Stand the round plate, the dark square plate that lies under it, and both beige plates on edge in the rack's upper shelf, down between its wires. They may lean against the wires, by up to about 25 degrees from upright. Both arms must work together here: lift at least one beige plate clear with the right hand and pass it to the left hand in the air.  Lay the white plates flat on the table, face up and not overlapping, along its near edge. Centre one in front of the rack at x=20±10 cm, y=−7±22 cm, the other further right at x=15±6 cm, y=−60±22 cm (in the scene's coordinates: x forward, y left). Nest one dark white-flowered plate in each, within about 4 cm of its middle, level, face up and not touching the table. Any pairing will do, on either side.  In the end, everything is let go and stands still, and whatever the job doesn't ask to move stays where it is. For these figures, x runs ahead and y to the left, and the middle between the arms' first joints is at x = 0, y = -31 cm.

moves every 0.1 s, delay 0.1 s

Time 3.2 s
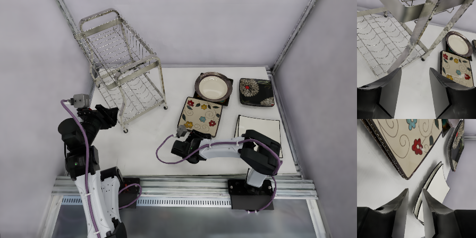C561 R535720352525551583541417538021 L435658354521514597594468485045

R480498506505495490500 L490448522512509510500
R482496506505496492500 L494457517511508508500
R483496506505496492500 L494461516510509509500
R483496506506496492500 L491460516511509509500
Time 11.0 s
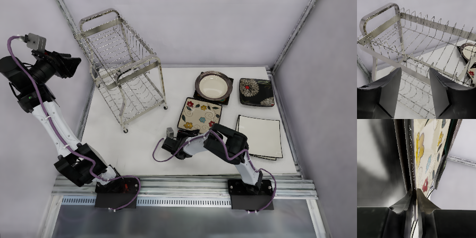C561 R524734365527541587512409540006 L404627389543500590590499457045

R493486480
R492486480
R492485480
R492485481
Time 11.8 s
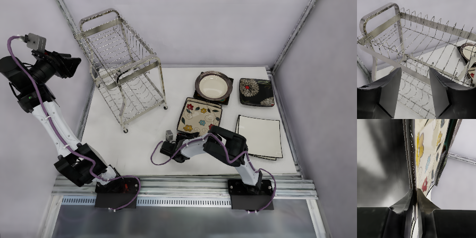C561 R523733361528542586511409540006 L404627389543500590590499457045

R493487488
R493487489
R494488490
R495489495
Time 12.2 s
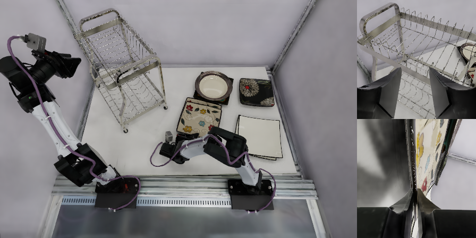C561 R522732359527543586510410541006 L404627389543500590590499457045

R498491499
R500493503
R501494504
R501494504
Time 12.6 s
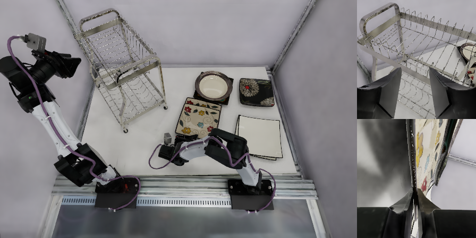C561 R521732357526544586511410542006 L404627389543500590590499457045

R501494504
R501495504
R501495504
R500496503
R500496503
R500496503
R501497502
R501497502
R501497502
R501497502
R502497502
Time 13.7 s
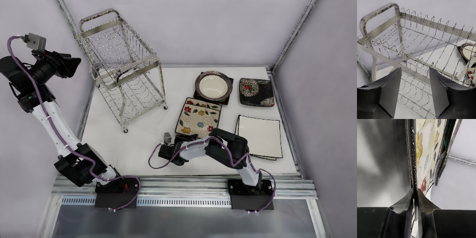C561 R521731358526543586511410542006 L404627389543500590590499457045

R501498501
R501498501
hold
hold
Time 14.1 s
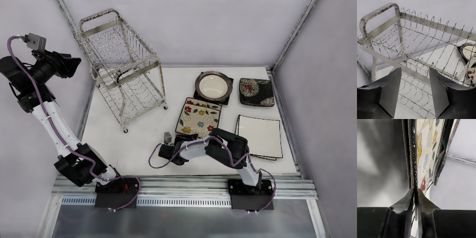C561 R521730358526542587511409541006 L404627389543500590590499457045

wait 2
R500500500500500500521
R500500500500500500521
R500501499499500500518
R499507497496500502500
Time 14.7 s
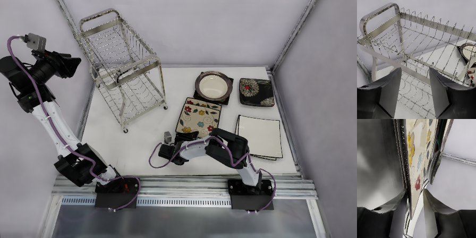C561 R522728359527538588508407537026 L404627389543500590590499457045

R499509497496500502500
R498509497496500502500
R498509497496500502500
R499510498496500502500
R500511499496500502500
R502514501496500501500
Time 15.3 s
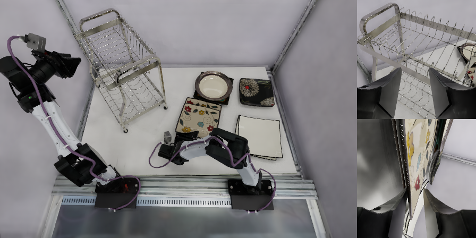C561 R521728359527539588509408538026 L404627389543500590590499457045

R503517503497500501500
R505519505497500501500
R507522506
R508521503497500498475
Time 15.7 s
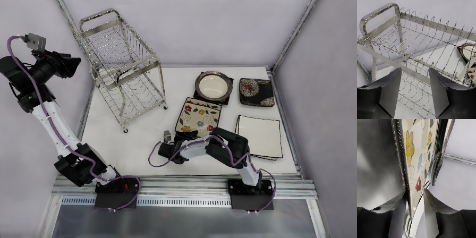C561 R521729360526539588512408537026 L404627389543500590590499457045

R507519501496500498475
R506517499497499497484
R506516499498499497500
R506515499498499496500
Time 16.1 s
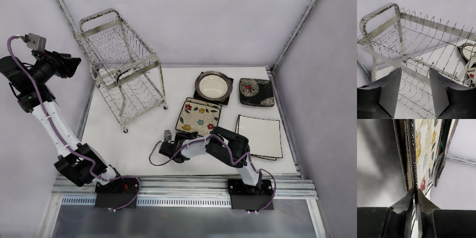C561 R521731361526541588513409539006 L404627389543500590590499457045

R506514498498500496500
R506511498498500497496 L505499498
R506507498498500497496 L511498497500501498500
R506494498502500496496 L522495493499502496500
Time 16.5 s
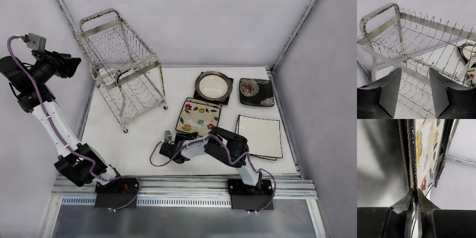C561 R522732361526540588512409539006 L404627389543500590590498457045

R505483498506500496496 L532493489498502494500
R506469495511498495496 L542493485497503492500
R507454492517496495496 L545496483495502491500
R506452492517496495496 L532502488494501491500
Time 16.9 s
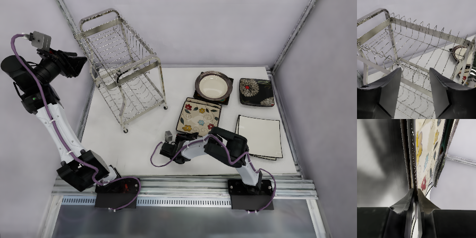C561 R523732360526540588510408538006 L413623386547498588588497453045

R502441489520493498496 L529506489492500490500
R499431488523491502496 L529510490491499489500
R500429488524492504496 L528512492490499490500
R500421489526493505496 L532509487490500490500
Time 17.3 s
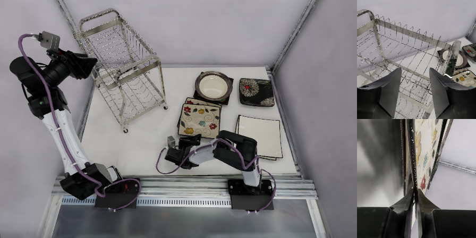C561 R526726355514537592501407537006 L426621381550498586586489450045

R498418490527494507496 L533507485490500491500
R501428490524496506496 L527507488491499492500
R501426490523496507496 L530506486491500492500
R499424491522497509496 L530505484490499491500
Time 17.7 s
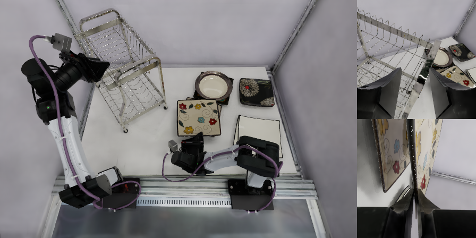C561 R525714353502527596498404527006 L436620376553500585584482448045

R500432492519498510496 L527505487491499492500
R499428494518497512496 L528504484491499492500
R497426496518495514496 L527502483492499492500
R498432496516495513496 L525501485492499493500
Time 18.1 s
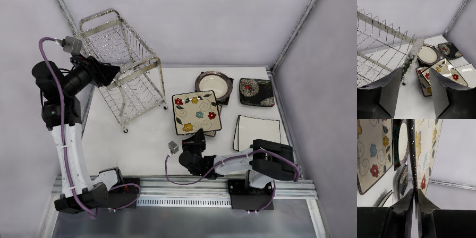C561 R524701351492515599495401514006 L446621371555503583580473447045

R495430498516492515496 L526499483493500493500
R491428499516489517496 L526498482493500493500
R490432500515487517496 L524499483493500493500
R487429502517483518496 L525498481493500493500
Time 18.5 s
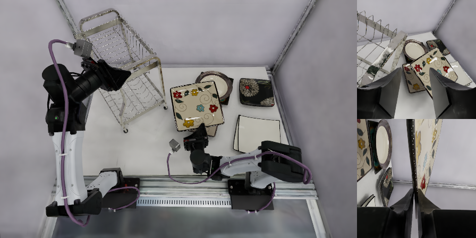C561 R524687351486502599495400501006 L458621364560506580576463446045

R485427503519479518496 L525497480492499493500
R486433503518480517496 L522497483493499493500
R486428502520478519496 L521497482493499493500
R484423500522476520496 L520498483493498493500
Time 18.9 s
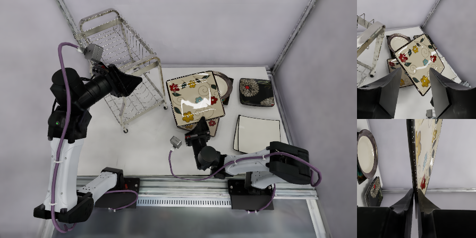C561 R523677354479493597497400492006 L467620357564507577571456445045

R483428498521476520496 L517498486494499494500
R484422496524475521496 L518496484494499493500
R484416494526473522496 L517495484494498493500
R486422492524476521496 L513495488495498494500
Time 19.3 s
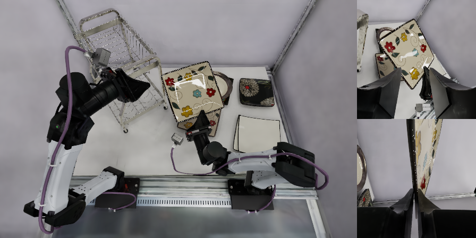C561 R522670356469486594499401485006 L474620352567509574567450446045

R489428488521479522496 L505495495497497495500
R491430485519481522496 L498495502499495496500
R493421485522479524496 L505495496498497496500
R495422485521481524496 L506495495499499496500
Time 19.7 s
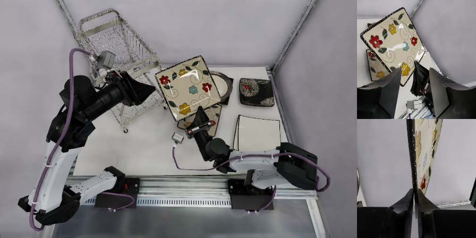C561 R519666358460481590501402480006 L477620349567510574566445448045

R498425485520483524496 L504495495499499497500
R498429482518485524496 L499495501500498497500
R497421483520483524496 L503495497499499496500
R499422483520484525496 L504495496500499496500
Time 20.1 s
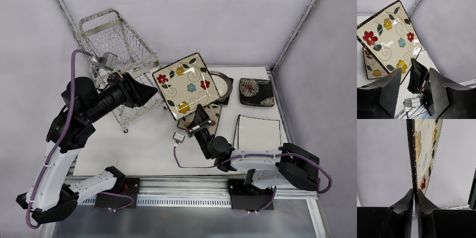C561 R518664359456479587502403478006 L479620347568511573564443449045

R500423483519485525496 L503495497500499497500
R501425481518486525496 L501495499
R501425481518486525496 L499496502
R502426481518487525496 L499495501
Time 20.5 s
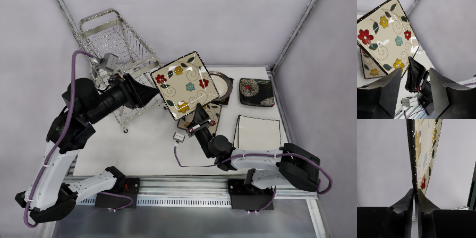C561 R518664359454478586503403476006 L480620346568511572563442449045

R502427481517487525496 L500495501
R503422482519486525496 L505495496500500497500
R503430484519486523496 L507495494500501497500
R503441487518487519496 L509495492500502497500
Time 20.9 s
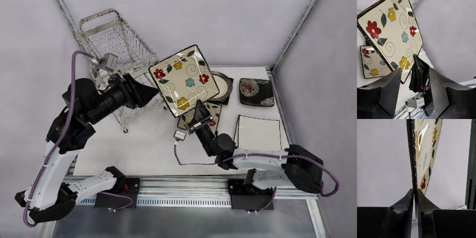C561 R517651357452466581515406469006 L481620345569511572563441449045

R502455489515488514496 L507495494499500497500
R499463490514488511496 L506495495499500497500
R498464488513488511496 L505495496499500497500
R498464487513488511496 L504497498
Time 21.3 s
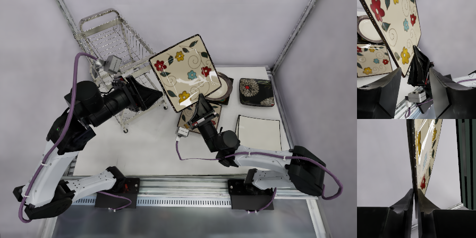C561 R518646358450459576521409465006 L483619342570510570560439449045

R499464487513489511496 L505498497499500498500
R500464487513489510496 L506498497
R502464487513490511496 L505498497499500498500
R502466487512491511496 L503498499
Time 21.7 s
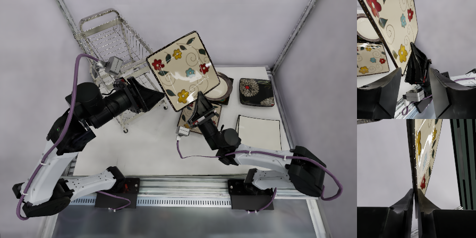C561 R517643359447456573524410463006 L485619341571510570559438449045

R502469486511492510496 L502498501
R503472486510493510496 L501498502
R504474487510494510496 L501498502
R504474487509494510496 L501498501
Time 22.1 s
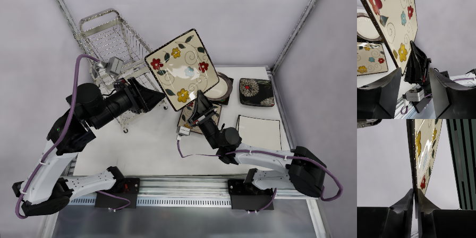C561 R517642358446455571525411462006 L485619341571510570559437450045

R505474487509495510496 L501499501
R506474488509495510496 L501499501
R507475489508496510496
R509478491507498509496
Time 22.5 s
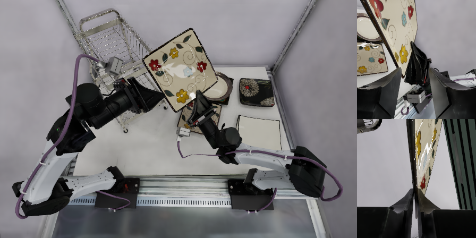C561 R515640357443452567528412461006 L485618341571510570559437450045

R509483493505500508496
R509488496504501506496
R507493498502501505496
R504497499
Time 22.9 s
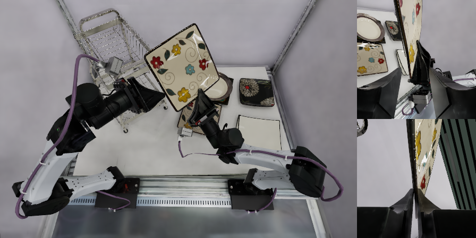C561 R517635355445446564534416458006 L485618341571510570559437449045

R502501501
R500503502
R499505502
R499505503
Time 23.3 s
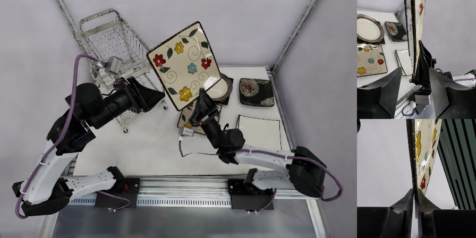C561 R518634355447443563536418456006 L485618341571509570558437449045

R499505502
R498504502
R498504501
R498504501
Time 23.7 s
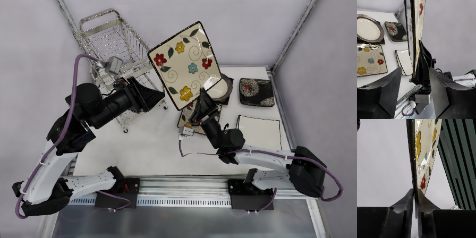C561 R518634355448444564536417457006 L485618341571509570558437449045

R498504501
R497504501
R497504501 L502501504501499500500
R498504501 L503502506
R498504501 L509502514503498500500
R497503501 L513504521503496500500
R498503501 L520505527503497500500
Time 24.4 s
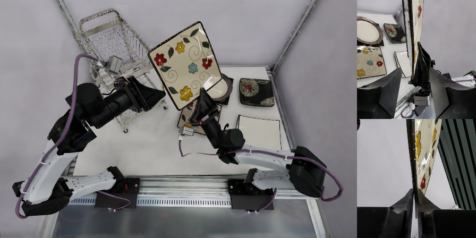C561 R518634355448444564536417457006 L487617342570506571557437448045

R498503501 L524505531503497501500
R498503501 L526504532502498501500
R498502500 L525502531503499501500
L522499528503499500500
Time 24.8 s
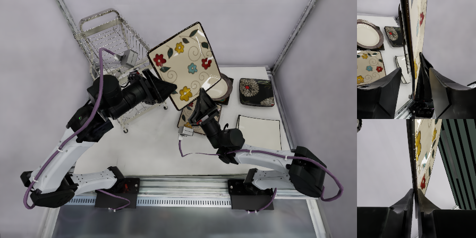C561 R518635355447445564535417457006 L497622352569510571560437450045

L518492525504499499500
L510488516505499498460
L504485508505499498460
L497486502505499498469
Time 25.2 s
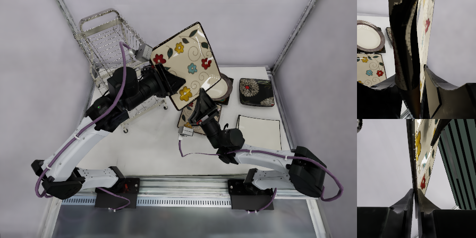C561 R518635355447445564536417457006 L502623359569510572561437451022

L496486500504499499488
L496486500504499499488
L496486500504499498488
R500501500501500499523 L496487500504499498490
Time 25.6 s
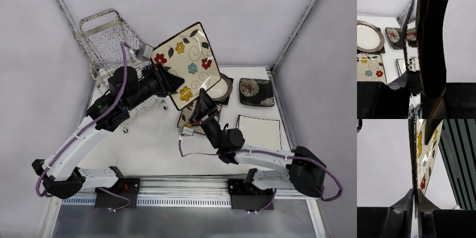C561 R518635355448444564536417458006 L502623359569510572560437451013

R499501500501500498523 L495487500504499498490
R499502500500500498520 L495487500504499498490
R496507503498501496500 L497486499504500497490
R497508504497501497500 L497487500504500497490
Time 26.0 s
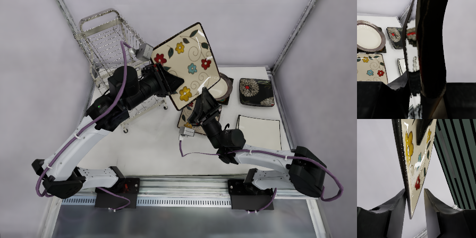C561 R519633354448441562538419456028 L502623359569511572561438451013

R497508504497501497500 L498487500504500497490
R497508504497501497500 L498488500504500497490
R500511501497501497500 L498488500503500497490
R503514498497501497500 L498488500503499497490
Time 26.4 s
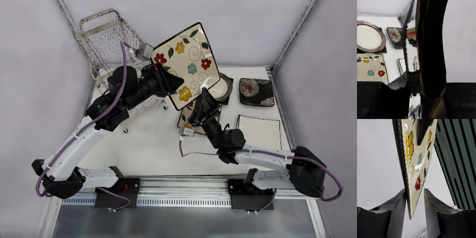C561 R518633354448442562537419455028 L502623359569511571562439450013

R510522489497501498500 L498488500503499496490
R518530481497502498500 L498489500502499496490
R518542481493503497500 L493489506503498496490
R516548486490505497500 L489487511505498496490
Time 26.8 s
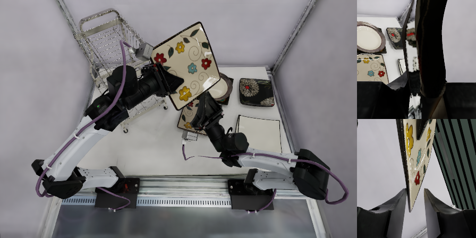C561 R522635350447441561537419455028 L502623359569511571561439449013

R508554499484508495500 L481483519507499496490
R500563510480510492500 L478478522510501495490
R497561514479510491500 L481476519511504494490
R495564516479510489500 L483474517512507494490
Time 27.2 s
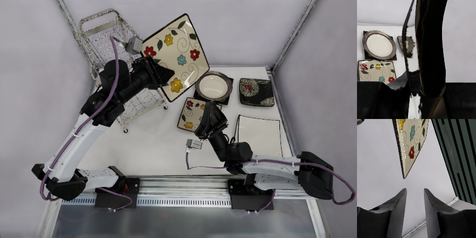C561 R526643347452446569536416460028 L490621369561507579567442454013

R495566515478510489500 L486474516513509494490
R493568514477509488500 L486476517513510495490
R492572513476509488500 L486479520513510496490
R493574512476509488500 L486481521513510497490
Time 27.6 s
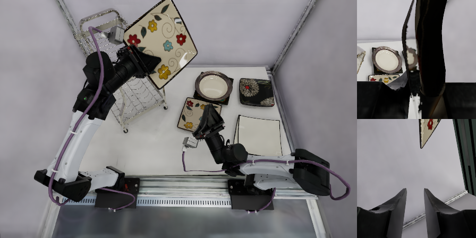C561 R526651349456456578532411468028 L481615376560498580565444449013

R494575511476510488500 L485483521512510498490
R496576509476510487500 L483483520512510498490
R498575507477510488500 L482482519512509498490
R499574505477510488500 L481480518512509497490
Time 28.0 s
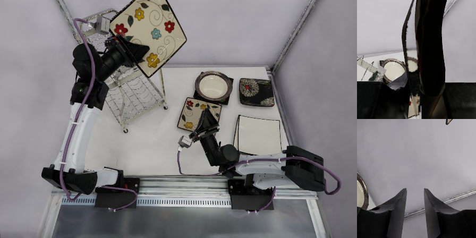C561 R524665352462474589525405483028 L470612388561489579565450443013

R500575504478511489500 L480479516512509497490
R501575502478512489500 L478478516512508497490
R503573502479512490500 L477479516512508497490
R504571500480513490500 L476482516511508497490
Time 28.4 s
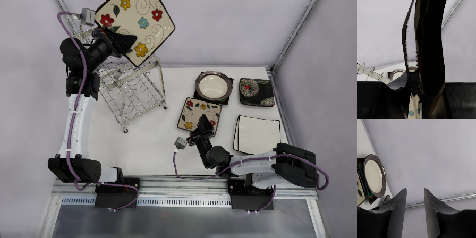C561 R523681354468492594517402498028 L459608396561479576564457437013

R506569499482513492500 L475485516510507498490
R507570497482514491500 L474488517508506498490
R509571496483514491500 L472490517507505497490
R512569494484514491500 L470492517506505497490
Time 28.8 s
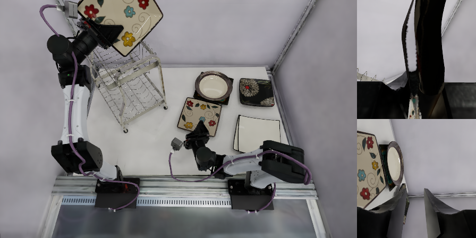C561 R521696354477508597514402511028 L447603402563470571563467430013

R514569493485515491500 L468494519505504496490
R516554493489512491500 L480498514501504496490
R518553492490512491500 L478500515500503495490
R521553491490513491500 L475501516500503494490
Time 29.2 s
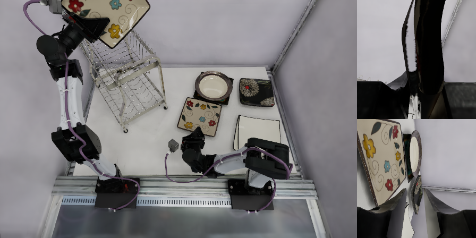C561 R521710354485520597512403522028 L437601407565464567563476426013

R520559491489514490500 L467500520501502493490
R522558493490513489500 L456503525501500491490
R525552495492512489500 L453507528499499489490
R527546497494512490500 L454509528498500488490
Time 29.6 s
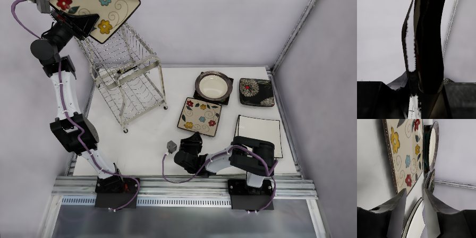C561 R521724353494531595511406531028 L426599410567458561563491423013

R525535503496510491500 L454509526498501486490
R523526508497508492500 L455507523498501485490
R523519510498506493500 L457506521497501484490
R519515508499504494500 L464505520494501482490
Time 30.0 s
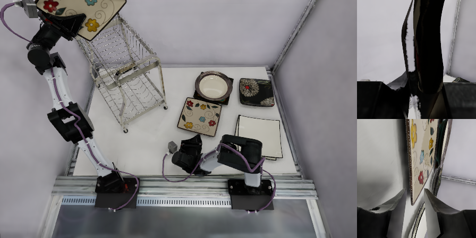C561 R523731356500534594512407534028 L414601413568453556564503424013

R516513503499503493500 L468504520492502481490
R515513498499502492500 L470503521491502480490
R516512497499502492500 L470502523490502479490
R516512497499502492500 L469503525488502477490
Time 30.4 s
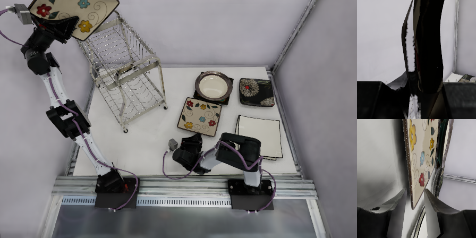C561 R523731357500534594513407534028 L409603411571451551564514424013

R517512496499502492500 L469503527486502475490
R518512496499503491500 L469502529485502474490
R518511496499503491500 L469501529485502474490
R516508497499503493500 L469498529485502473490
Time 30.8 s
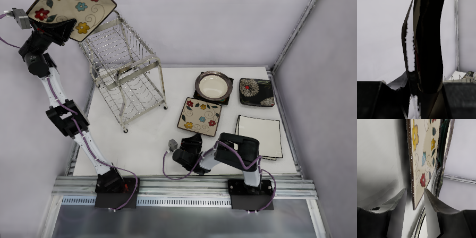C561 R524733357500535594511407534028 L407605411572451549564518425013

R514504497500503495500 L468498529485502472490
R510500498501502497500 L469497529484502472490
R506499499 L471495529483502471490
R503498500 L473494529483502471490
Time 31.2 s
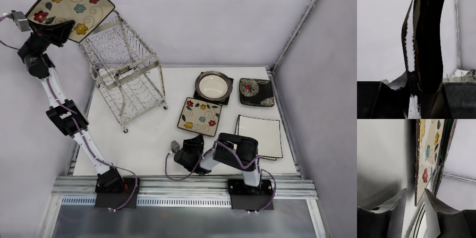C561 R527735357503535594507407535028 L405606411572451549564520425013

L474493529482502471490
R499498501 L475493529482502471490
R498499500 L475493530482502471490
R498499500 L475493529483502471490
